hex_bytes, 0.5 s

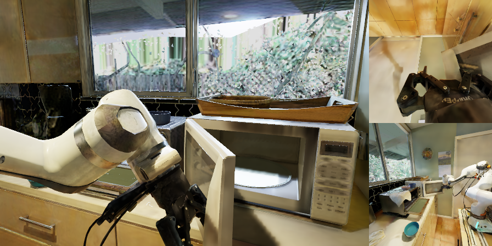R 39 316 382, 51 83 -21, 41 -1 91, 88. Camera 434, 0 18 98, 100 1 0

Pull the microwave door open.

A9E66D61B90684397B009
